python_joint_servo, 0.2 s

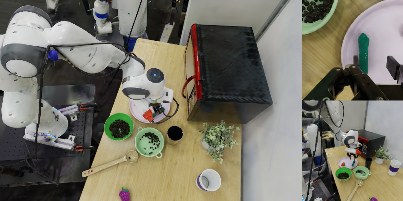R joints 8 17 -4 -130 7 148 -34, 538 41 94, -1 4 -100, -51 86 4, 50. Camera 491 -404 1056, 4 46 -89, 100 -7 1
arm.servo_j([0.139, 0.300, -0.072, -2.261, 0.120, 2.583, -0.590])
arm.gripper.move(0.050)

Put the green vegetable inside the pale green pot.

arm.servo_j([0.170, 0.332, -0.088, -2.217, 0.072, 2.572, -0.533])
